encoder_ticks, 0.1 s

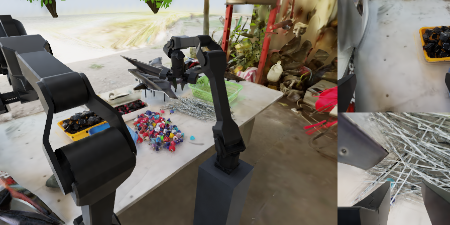R joints -20 119 108 -66 11 44, 413 -414 126, 14 -26 -96, -90 -43 -2, 29. L joints -1 70 74 -44 0 0, 353 224 281, 76 -1 -65, -1 -100 0, 86. Camera -249 292 518, 63 -60 -48, -69 -72 0
1820,3401,3274,1295,2174,2547,29,2037,2847,2890,1542,2045,2047,86

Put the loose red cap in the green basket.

1904,3418,3254,1299,2158,2577,30,2037,2847,2890,1542,2045,2047,86
